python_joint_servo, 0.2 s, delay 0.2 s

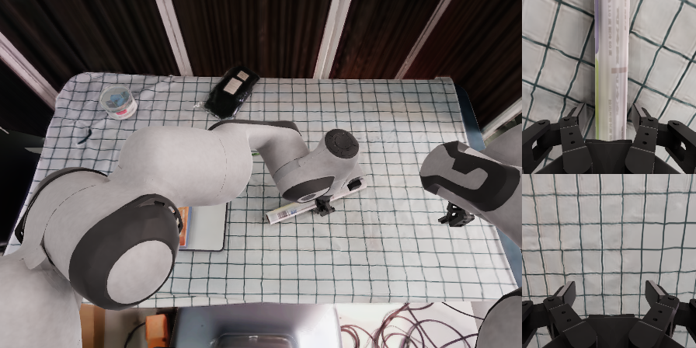R joints -3 12 -22 -133 7 144 13, 471 -468 115, 0 0 -100, -100 -4 0, 80. L joints -8 47 -36 -102 38 136 -43, 496 -166 19, 0 0 -100, -91 -42 0, 52. Camera 188 -27 865, 41 2 -91, 6 -100 0
right.servo_j([-0.048, 0.211, -0.383, -2.330, 0.130, 2.520, 0.218])
right.gripper.move(0.080)
left.servo_j([-0.137, 0.824, -0.622, -1.775, 0.667, 2.379, -0.744])
left.gripper.move(0.052)

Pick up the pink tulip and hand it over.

right.servo_j([-0.039, 0.208, -0.351, -2.316, 0.162, 2.490, 0.233])
left.servo_j([-0.100, 0.771, -0.666, -1.796, 0.634, 2.334, -0.714])
